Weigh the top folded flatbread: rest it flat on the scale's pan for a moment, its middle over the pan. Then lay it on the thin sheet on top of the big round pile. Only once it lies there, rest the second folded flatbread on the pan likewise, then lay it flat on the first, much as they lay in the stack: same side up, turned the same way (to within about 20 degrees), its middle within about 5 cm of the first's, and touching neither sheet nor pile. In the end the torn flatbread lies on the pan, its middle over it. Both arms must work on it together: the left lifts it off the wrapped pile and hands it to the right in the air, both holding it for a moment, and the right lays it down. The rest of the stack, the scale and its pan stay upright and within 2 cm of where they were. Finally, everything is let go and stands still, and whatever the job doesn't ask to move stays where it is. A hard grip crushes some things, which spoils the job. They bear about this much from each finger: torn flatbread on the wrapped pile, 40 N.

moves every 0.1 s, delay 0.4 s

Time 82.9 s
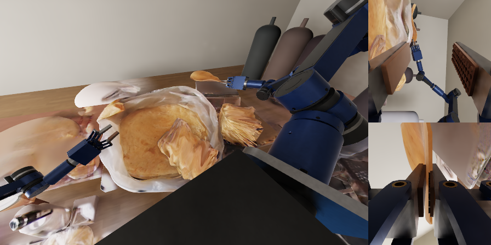C545 R570609475446534576484585450003 L411610352564480574474403496044 E468544

R501514500
R500505500
hold
hold
hold
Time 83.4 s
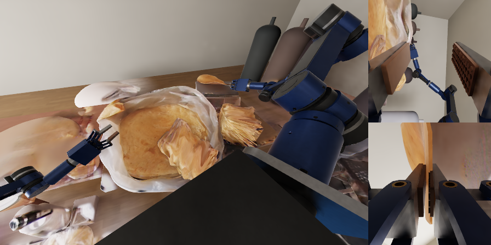C545 R578620480449538577483584448003 L411610352564480574474403496044 E468544

hold
R500502500
R500503500
R500502500
R500502500
R500502500
R500503500
R500503500
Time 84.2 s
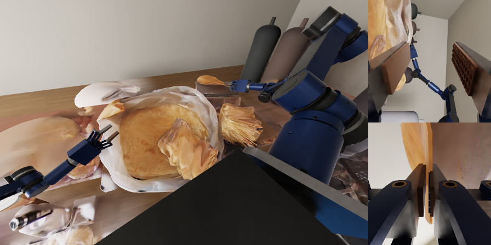C545 R578620481449538577483584448003 L411610352564480574474403496044 E468544

R500503500
hold
R500502499
R500502500
R500502500
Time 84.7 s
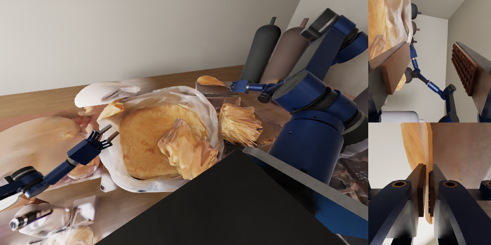C545 R578621481449538577483584448003 L411610352564480574474403496044 E468544

R500502500
R500503500
R500503500
R499503500
R500503500
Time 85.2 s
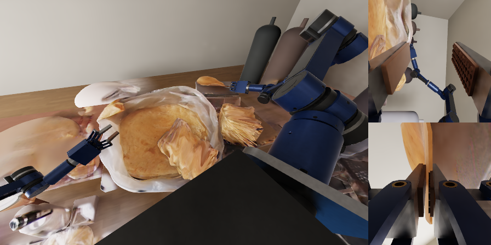C545 R578622481449538577483584448003 L411610352564480574474403496044 E468544

R500502500
R500502500
R500500500
R500500500
hold
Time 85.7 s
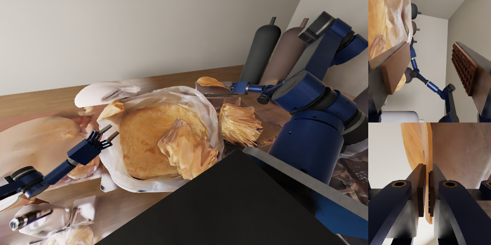C545 R578623481449537577483584448003 L411610352564480574474403496044 E468544

hold
R500500500500500500535
R500499500500500500535
R500499500500500500527
R500500500500500500508
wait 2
R505496493
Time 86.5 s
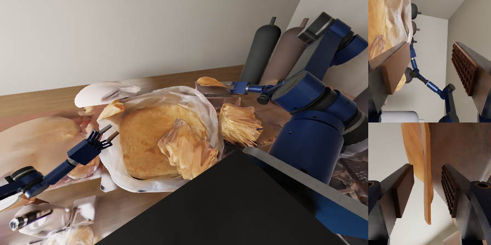C545 R578623481449537577483584448032 L411610352564480574474403496044 E468544

R509493486
R514489481
R517486476
R519472475500500500508
R519459475500500499508
R517457479500500499506
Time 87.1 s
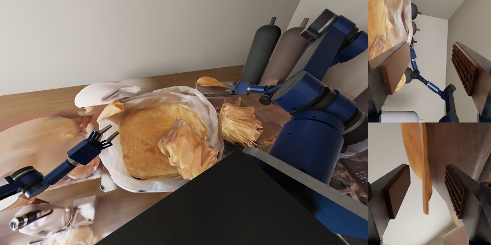C545 R581621475448538577483584448036 L411610352564480574474403496044 E468544

R514459483
R510469488
R507476492
R504487496
R501498499
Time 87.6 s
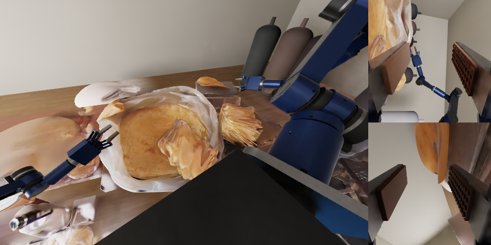C545 R589603463448538577483583448043 L411610352564480574474403496044 E468544

hold
hold
hold
hold
hold
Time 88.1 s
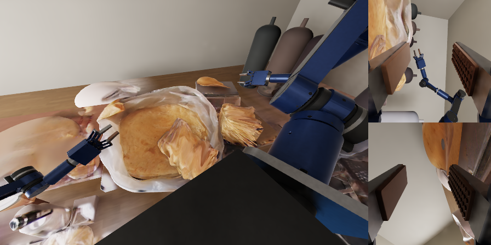C545 R591596461449538577483584448043 L411610352564480574474403496044 E468544

hold
hold
hold
hold
hold
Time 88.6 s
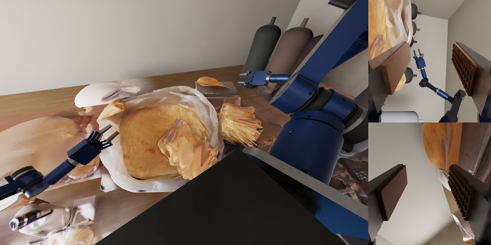C545 R591596461449538577483584448043 L411610352564480574474403496044 E468544

hold
hold
hold
hold
hold
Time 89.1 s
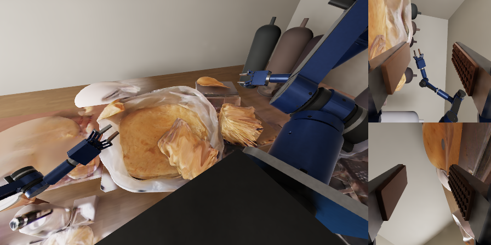C545 R591596462449538577483584448043 L411610352564480574474403496044 E468544

done
